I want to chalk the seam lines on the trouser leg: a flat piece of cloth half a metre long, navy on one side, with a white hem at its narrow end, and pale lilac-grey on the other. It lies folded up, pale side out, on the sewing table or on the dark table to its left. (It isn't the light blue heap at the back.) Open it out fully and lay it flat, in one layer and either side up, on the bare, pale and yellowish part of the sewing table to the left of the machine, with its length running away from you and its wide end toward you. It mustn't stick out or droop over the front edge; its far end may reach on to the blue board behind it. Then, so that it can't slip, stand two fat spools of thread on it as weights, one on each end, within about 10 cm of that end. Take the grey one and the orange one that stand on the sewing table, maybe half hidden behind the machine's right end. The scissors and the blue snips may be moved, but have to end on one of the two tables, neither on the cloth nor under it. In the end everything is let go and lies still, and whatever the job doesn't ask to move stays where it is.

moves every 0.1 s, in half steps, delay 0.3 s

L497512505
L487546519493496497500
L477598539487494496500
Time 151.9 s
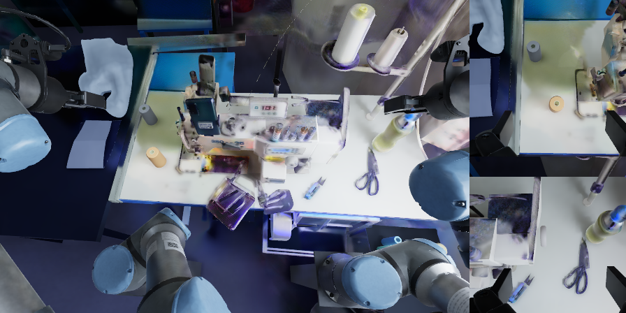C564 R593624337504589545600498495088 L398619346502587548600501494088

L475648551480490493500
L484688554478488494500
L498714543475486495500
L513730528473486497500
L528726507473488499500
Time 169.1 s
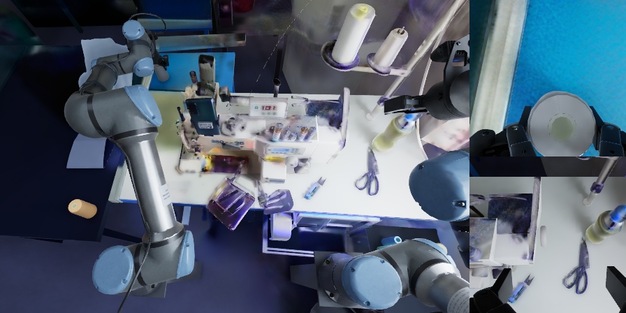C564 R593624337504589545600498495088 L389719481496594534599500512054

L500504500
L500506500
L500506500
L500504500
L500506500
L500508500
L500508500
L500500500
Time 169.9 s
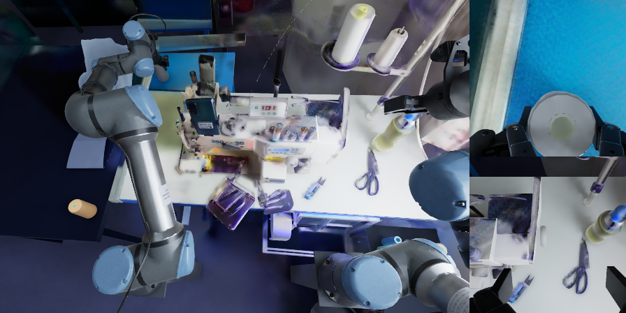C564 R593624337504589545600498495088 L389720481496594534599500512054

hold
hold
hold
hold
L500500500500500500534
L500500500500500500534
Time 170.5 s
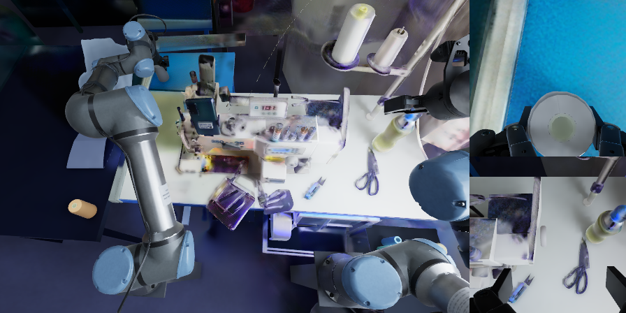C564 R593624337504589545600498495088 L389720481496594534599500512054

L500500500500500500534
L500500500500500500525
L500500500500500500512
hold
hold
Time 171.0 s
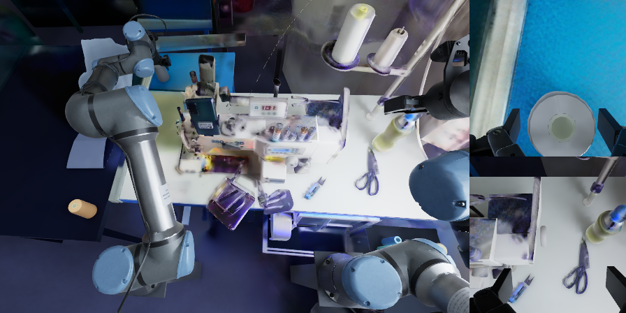C564 R593624337504589545600498495088 L389721481496594534599500512082

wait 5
L498456490
L499414482
L489390461500490498500
L479402451497482496500
L467420433495468493500
L462426428493464493500
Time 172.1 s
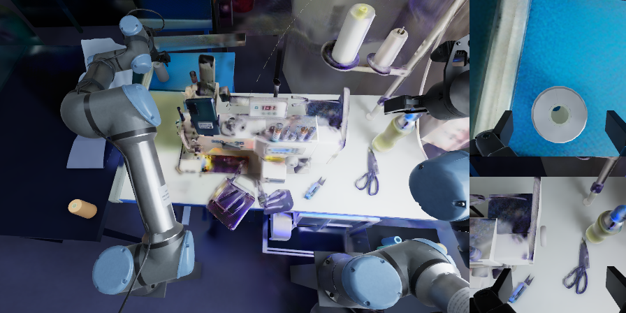C564 R593624337504589545600498495088 L389712479496594534599500512088

L458434418493458493460
L458434418493460493460
L457434412492460491460
L457432410492460491467
L456434407492460491483
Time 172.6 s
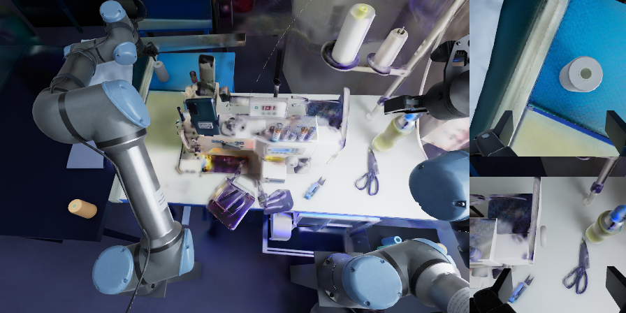C564 R593624337504589545600498495088 L381694464492596528593497537080

L458434406495460493491
L458434406495460493500
L460434406493460493500
L458434406492460491500
L458436406492460491500
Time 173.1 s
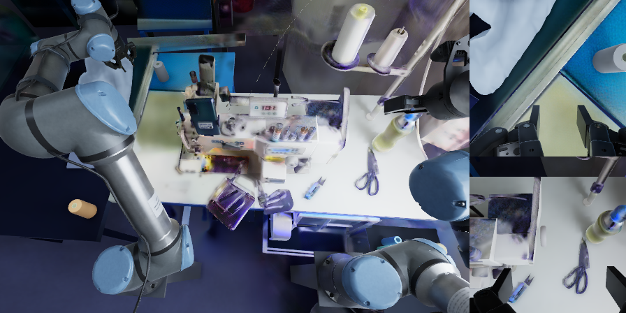C564 R593624337504589545600498495088 L372680443491598519576494564039

L472458440497474494500
L489482476498488498500
hold
hold
hold
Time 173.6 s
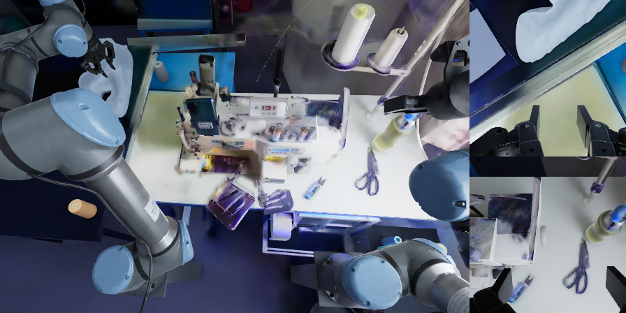C564 R593624337504589545600498495088 L364667425492599512556494583039

hold
L471536499500492498500
L399626495495470493500
L314738472490442488500
L354688472490454490500
L352708446490448490500
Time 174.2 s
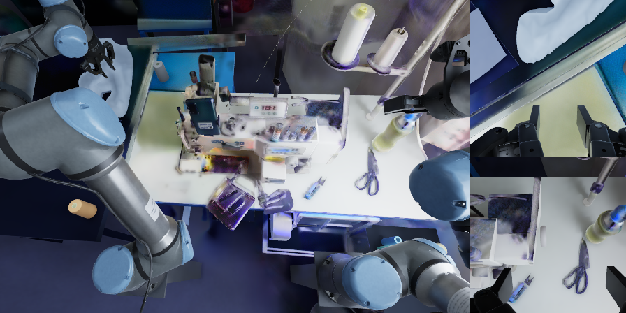C564 R593624337504589545600498495088 L361671425492599511553494585039

L363708430490448490500
L380682435492454491500
L437604455495474495500
L478536482500492498500
L483528485500494498500
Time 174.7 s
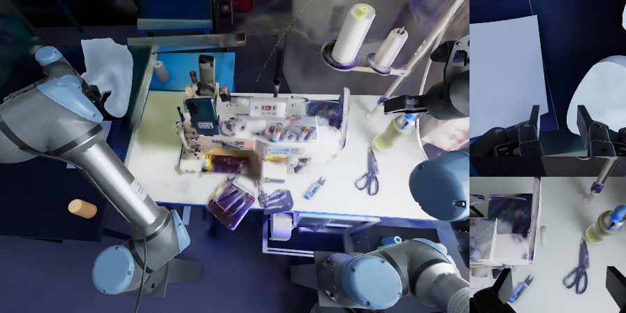C564 R593624337504589545600498495088 L325720415498600501513499599039

hold
hold
hold
L498500500
L498502500
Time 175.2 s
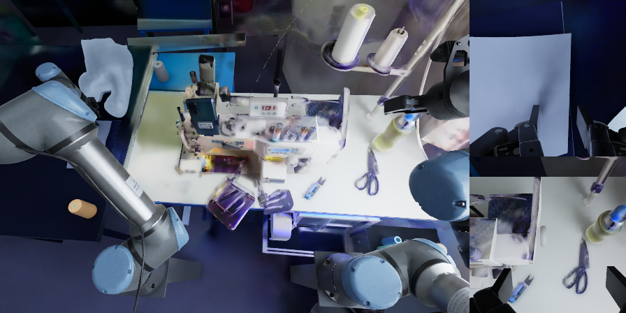C564 R593624337504589545600498495088 L320729411500600500506500600039

L498504500
L498506500
L500508500
L500508500
L500508500
L500510500
L500510500
L500510500
L500508500
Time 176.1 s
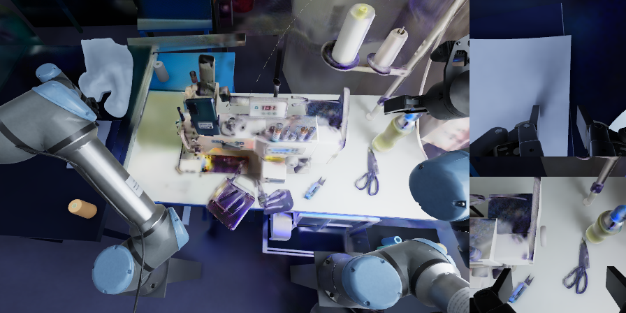C564 R593624337504589545600498495088 L320730411500600500506500600039

L500510500
L500510498
L500500500
L500500500
L500498500
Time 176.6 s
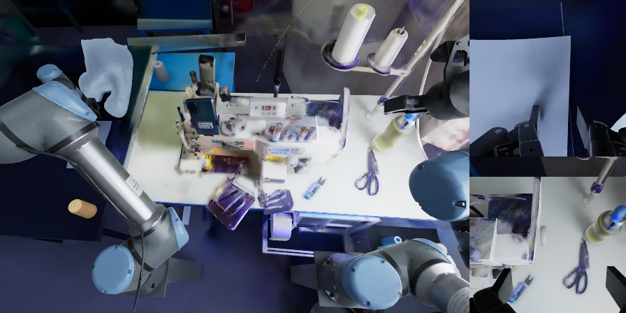C564 R593624337504589545600498495088 L320731411500600501506499600039

hold
hold
L500500500500500500461
L500500500500500500461
L500500500500500500462
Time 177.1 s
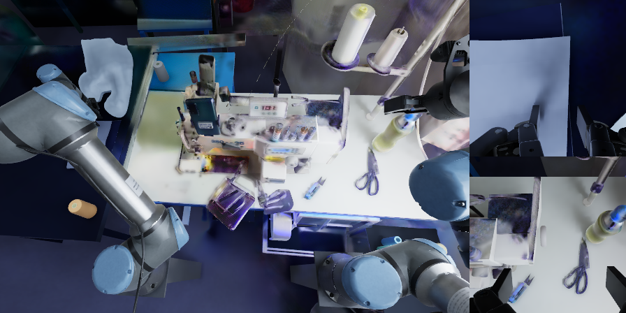C564 R593624337504589545600498495088 L320731411500600500506500600039

L500500500500500500477
L500500500500500500491
L500500500500500500491
L500500500500500500491
hold
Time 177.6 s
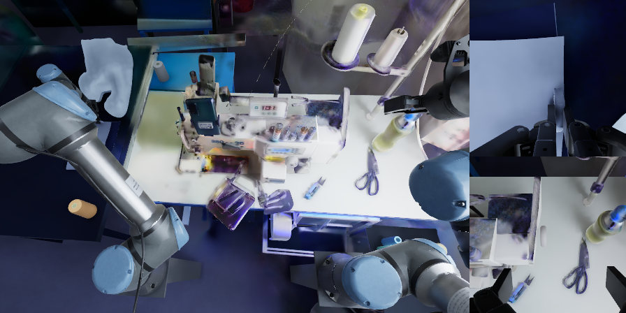C564 R593624337504589545600498495088 L320731411500600500506500600010

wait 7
L500472498
L501442494
L500412467494500501491
L498404443488500502491
L497400421484500501491
L499400417482500501491
L498400413482500501491
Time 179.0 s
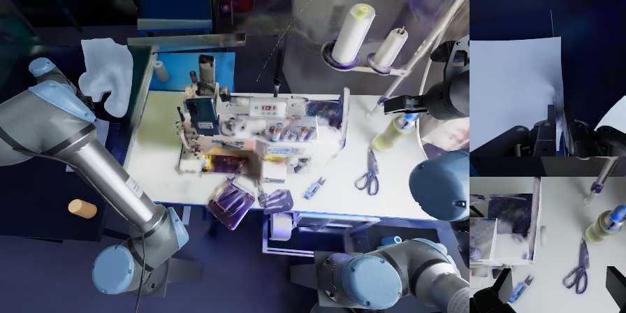C564 R593624337504589545600498495088 L320721408500600498506502600010

L498400415482500501491
L498402413484500501491
L498400415484500501491
L498398415482500501491
L498400415482500501491
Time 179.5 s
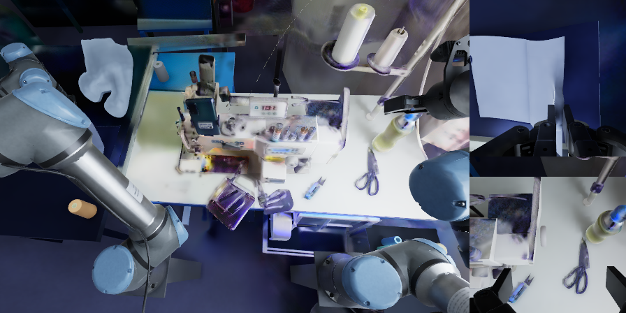C564 R593624337504589545600498495088 L319698389499599484506516599009

L498398415482500501491
L496398415484500501491
L496398415482500501491
L496400415482500503491
L498398415482500503491
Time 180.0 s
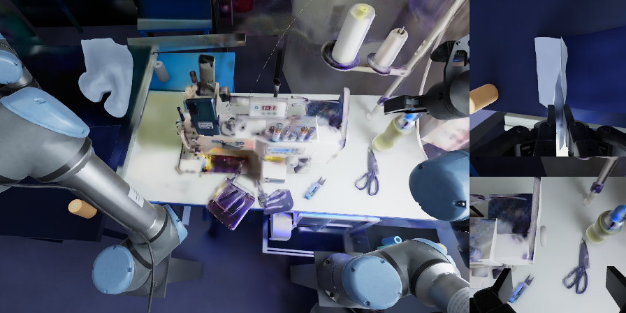C564 R593624337504589545600498495088 L319675369499596471506529595009

L499398417484500501491
L498398415484500501491
L496398415484500501491
L498398415482500501491
L498398415482500501491
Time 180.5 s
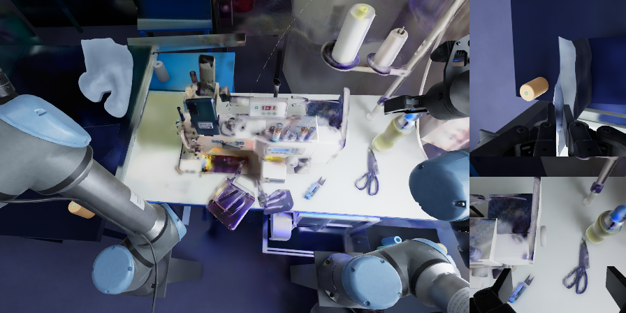C564 R593624337504589545600498495088 L319653350498590457505543590009

L499402421482500501491
L496404425484500503491
L497414454490500502491
L499424474
L501438494
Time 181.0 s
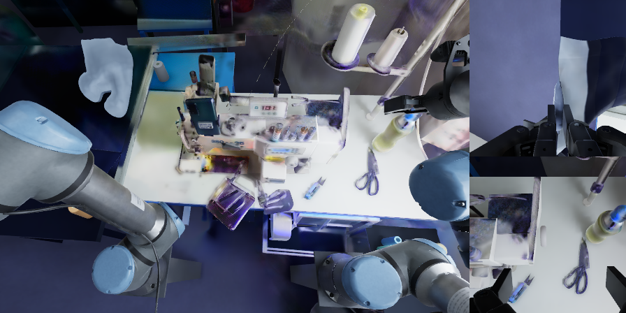C564 R593624337504589545600498495088 L318630331497584445505555583009

L499448496
L498464500
L498476500
L498486500
L500486500
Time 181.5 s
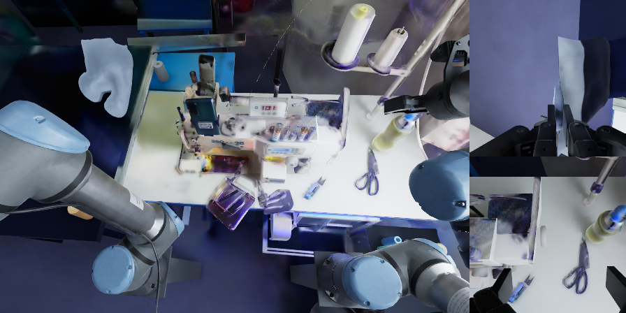C564 R593624337504589545600498495088 L318615326496582443504557582009

L500486500
L500486500
L498486500
L498486500
L498486500
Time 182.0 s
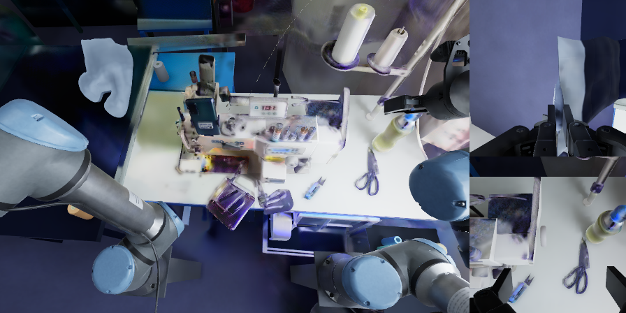C564 R593624337504589545600498495088 L318611326497582443505557582009

L500486500
L500480500
L500474500
L498462500
L498454500
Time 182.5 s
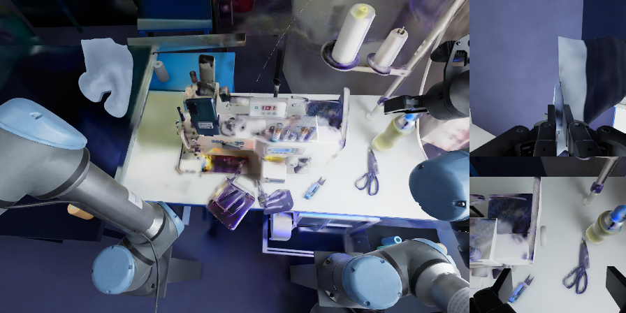C564 R593624337504589545600498495088 L318607326497582443505557582009

L498466500
L498486500
hold
hold
L510498500502500500491
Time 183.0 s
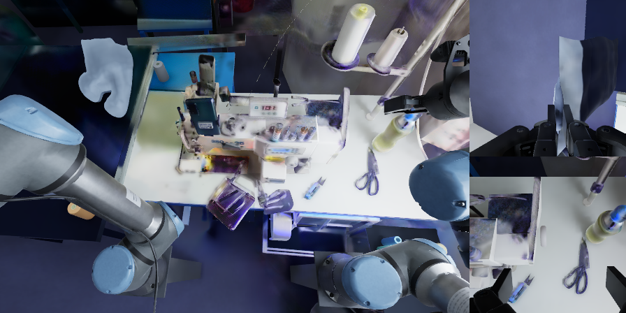C564 R593624337504589545600498495088 L318600326496582443504557582009

L540492499510498500491
L586482494522496500491
L631476492533496502491
L665476487541496500491
L687484487547498501491
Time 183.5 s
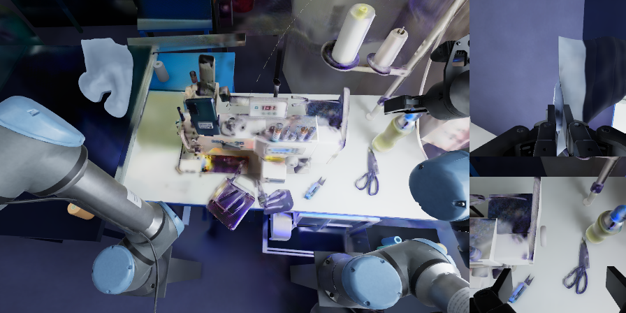C564 R593624337504589545600498495088 L322599326497584446504554584009

L698492483553498498491
L698502483553500498491
L690510481550502497491
L672516482546504497491
L644520485540506497491
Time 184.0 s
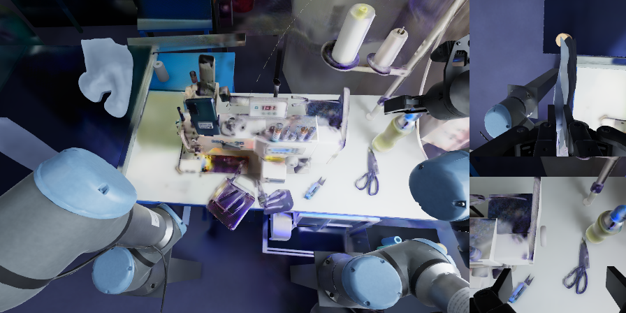C564 R593624337504589545600498495088 L361595323498597478502522597009

L610518490532506498491
L568514493520504498491
L530506496510502498491
L508502499
hold
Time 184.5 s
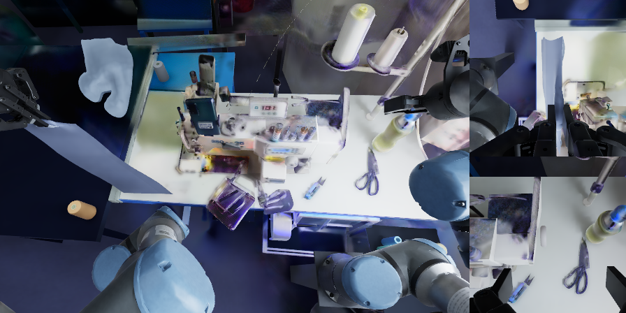C564 R593624337504589545600498495088 L394599319500600510505490599009

hold
hold
hold
L499504506
L492512520502500502491
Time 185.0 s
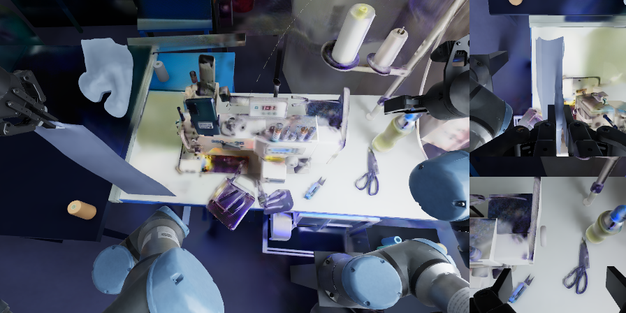C564 R593624337504589545600498495088 L397599319501599512506488599009

L481526542505498503491
L475542562509498502491
L472558580510500500491
L473572593513500502491
L476582600513500502491
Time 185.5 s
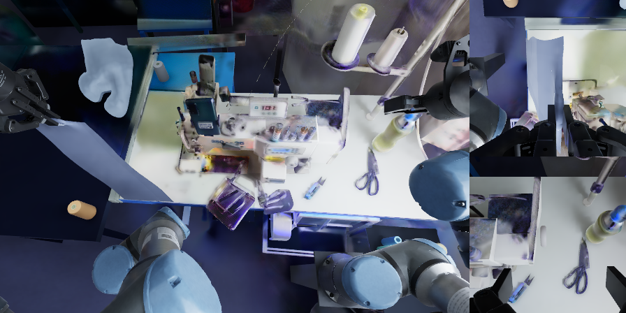C564 R593624337504589545600498495088 L395602324500599514505486599009

L485592603514498501491
L493598603516500499491
L505604601516500499491
L513604593516502499491
L524602583516500497491
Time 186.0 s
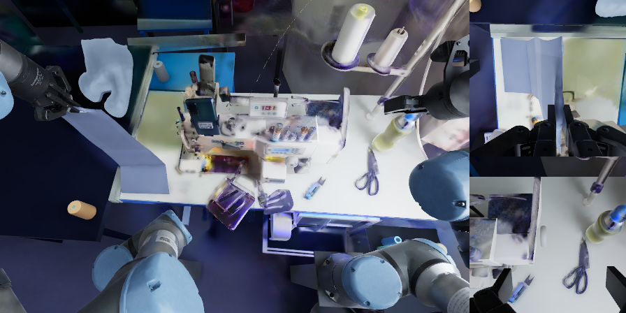C564 R593624337504589545600498495088 L390620345499597524505476597009

L529596570516500497491
L535588557514500497491
L535576544512502498491
L533564533509502496491
L525548524507502497491
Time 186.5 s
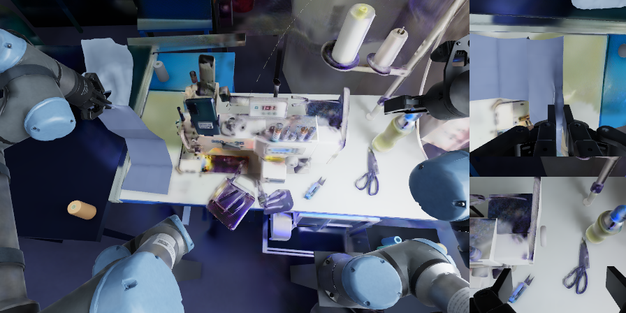C564 R593624337504589545600498495088 L394643364500593536505464593009

L517530513
L507512507
L502502502
hold
hold
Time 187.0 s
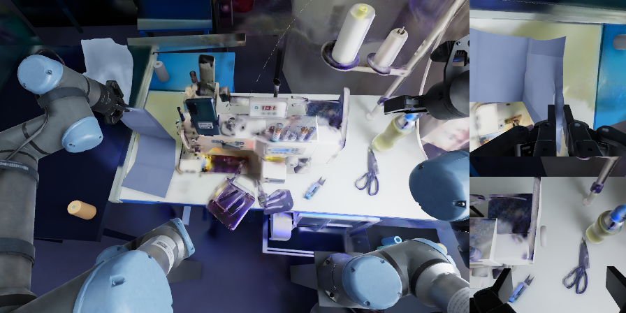C564 R593624337504589545600498495088 L399655370503591542505458591009

hold
L499500506
L494504523
L485508552498500500491
L479516581496500499491
L475526606492500500491
L475542627492500500491
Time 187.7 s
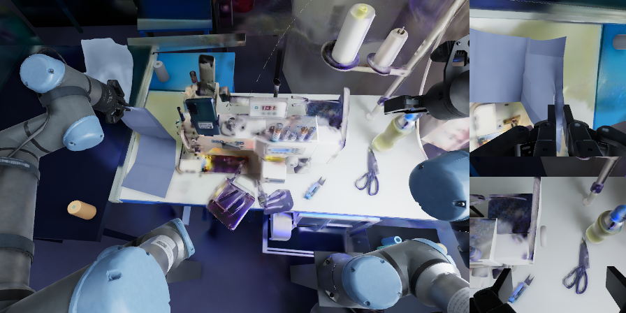C564 R593624337504589545600498495088 L399655373503591542505458591009

L476562645492500500491
L481586656492500500491
L488608663490500500491
L498628661490500502491
L507648655490500502491
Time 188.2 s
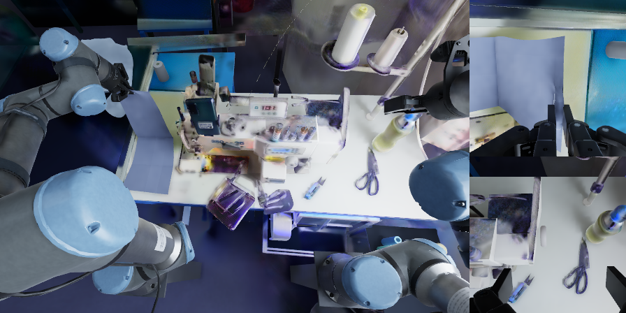C564 R593624337504589545600498495088 L394665399503593536505464593009

L515662644490500502491
L522668628490500502491
L526664607492502501491
L528654586494502501491
L527634566494500501491
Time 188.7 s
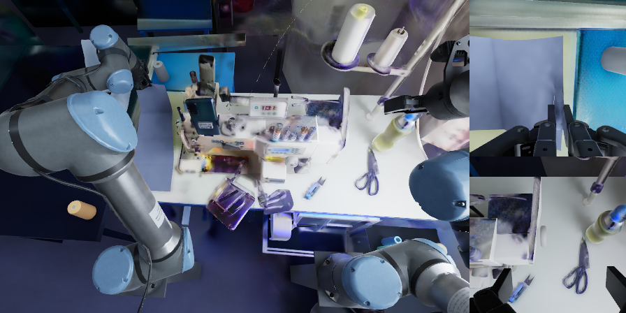C564 R593624337504589545600498495088 L394696434502596529505471596009

L523604547
L515564528
L507528513
L503508504
hold
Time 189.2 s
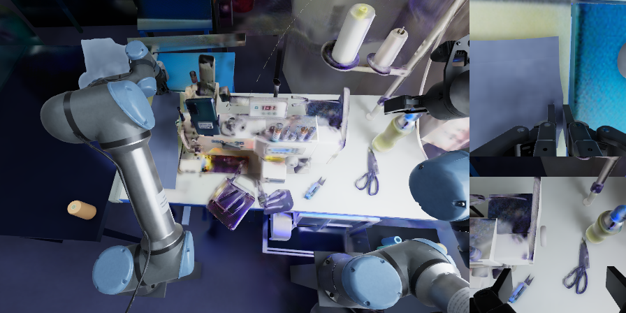C564 R593624337504589545600498495088 L400727451502597524506476597009

hold
hold
L500502500500500500526
L500502500500500500526
L500502500500500500526
L500500500500500500517
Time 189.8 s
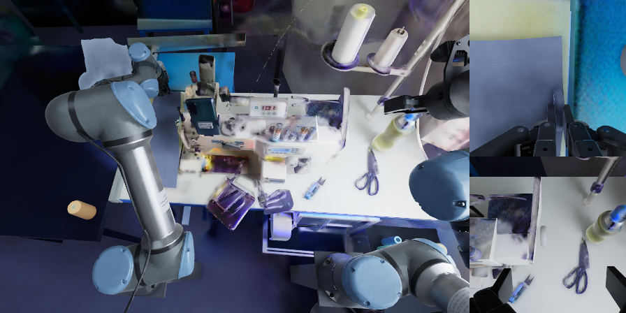C564 R593624337504589545600498495088 L400729452501597524506476597009

hold
hold
hold
hold
hold
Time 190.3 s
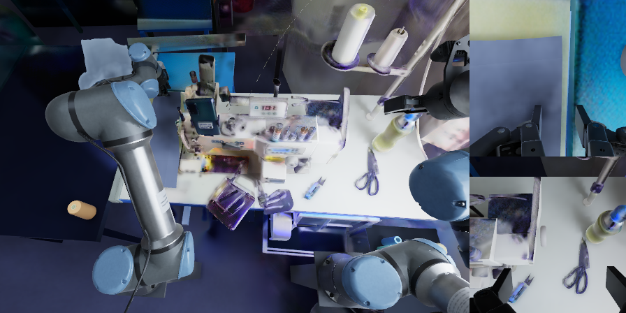C564 R593624337504589545600498495088 L400729452501597524506476597036

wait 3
L500470500501514506540
L500438502500528510540
L499430504503540514540
L498442509503542514539
L498458509503542514527
L498458509503542514514
L496458511503542514500
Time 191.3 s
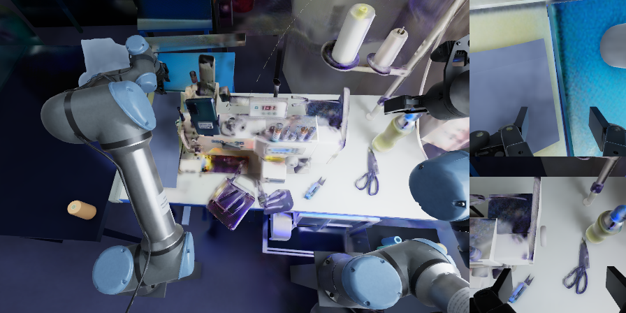C564 R593624337504589545600498495088 L400721452500597524524476594068

L494458511503542516500
L493458516503542516500
L493458516505542515500
L492460520505542513500
L488462523503542514500
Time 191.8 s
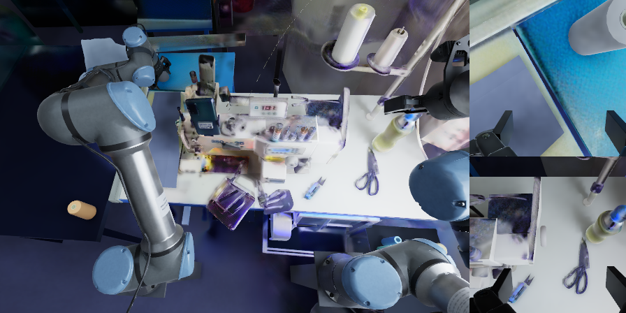C564 R593624337504589545600498495088 L399713454498597526556480580088

L484462532503542514500
L480466534503542514500
L477470539503542514500
L477470539503542514500
L475470541503542516500
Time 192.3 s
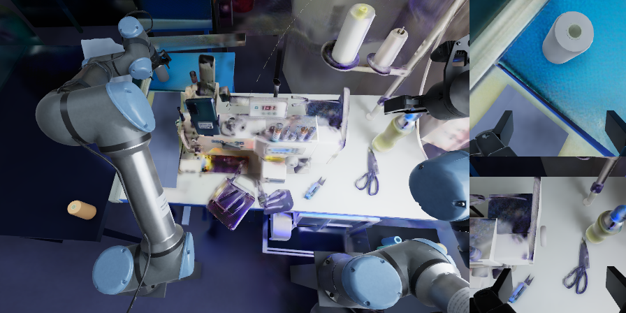C564 R593624337504589545600498495088 L397704459496596529581486557088

L477470539503542516500
L477470541503542514500
L477472541501542514500
L483482528501526508500
L490492512501512504500
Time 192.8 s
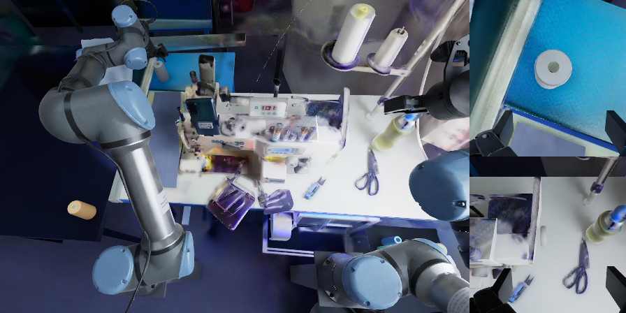C564 R593624337504589545600498495088 L393697468496594533596496526088

hold
hold
hold
hold
hold
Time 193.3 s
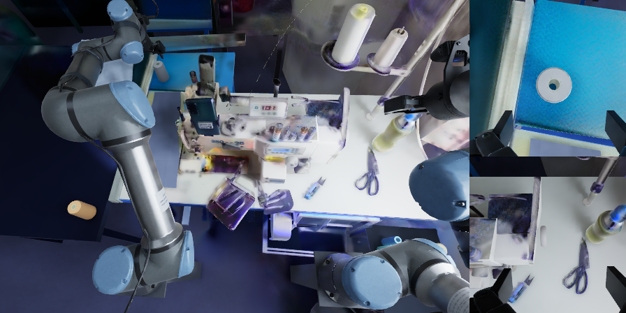C564 R593624337504589545600498495088 L390695472496594533599500511088

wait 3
L496550523
L493650558
L491694569
L497634539
L502544510
L504506499
L502504500
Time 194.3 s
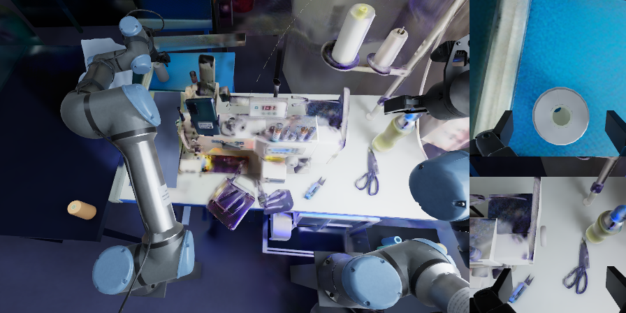C564 R593624337504589545600498495088 L388717481496594534599500511088

L502504500
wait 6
L500500500500498500460
L500500500500498500460
L500500500500498500460
L500500500500500500465
L500500500500500500481
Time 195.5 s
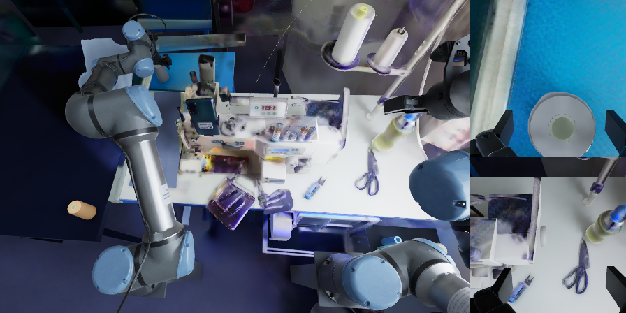C564 R593624337504589545600498495088 L389720481496594534599500512080

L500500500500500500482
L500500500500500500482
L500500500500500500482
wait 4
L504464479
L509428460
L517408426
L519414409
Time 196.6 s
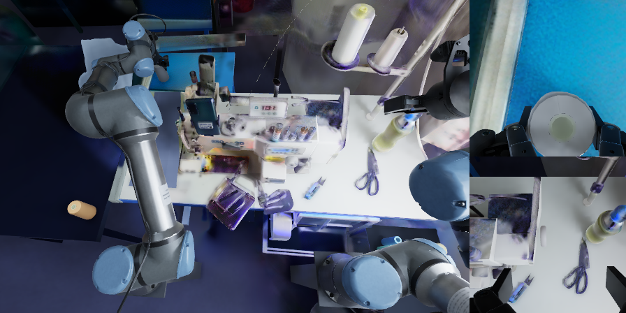C564 R593624337504589545600498495088 L389720481496594534599500512054

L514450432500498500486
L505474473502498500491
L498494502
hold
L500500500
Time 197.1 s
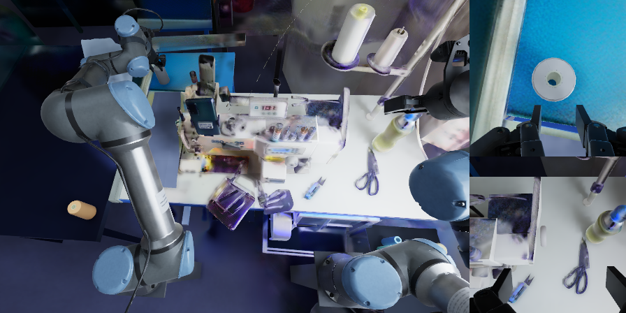C564 R593624337504589545600498495088 L392705466496594533599500512036

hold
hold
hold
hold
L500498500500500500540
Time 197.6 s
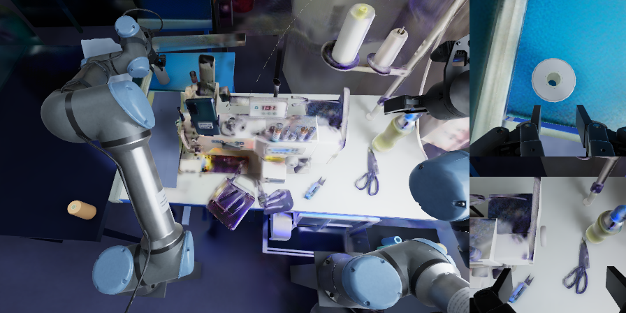C564 R593624337504589545600498495088 L392706466496594534599500513037

L500498500500500500540
L500498500500500500540
L500498500500500500538
L500498500500500500525
L500500500500500500513
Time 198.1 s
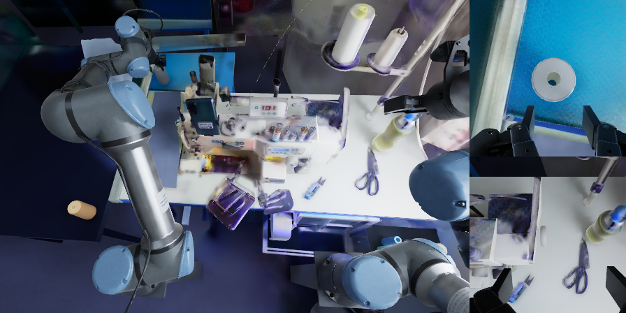C564 R593624337504589545600498495088 L392706466496594534599500513056

hold
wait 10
L494528523
L485586562
L484612576500502500500
L490578547
